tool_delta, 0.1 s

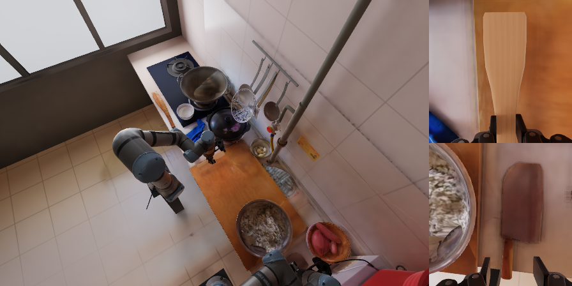R 366 1180 -56, -6 99 8, 56 10 -82, 50. L -37 1340 585, -1 100 0, 51 0 -86, 24. Camera 1419, 0 88 47, 100 0 0

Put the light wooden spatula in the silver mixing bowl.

R500500500500500500499 L507519483500500498476
